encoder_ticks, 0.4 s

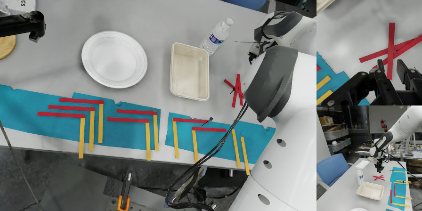R joints -1 54 -19 -84 22 132 82, 678 -202 102, -1 3 -100, 93 -36 -2, 27. Camera 53 246 865, 45 -17 -88, 27 -91 31
2031,2663,1828,1097,2304,3554,2979,27

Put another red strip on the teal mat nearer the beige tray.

2043,2764,1840,1185,2304,3584,3022,26
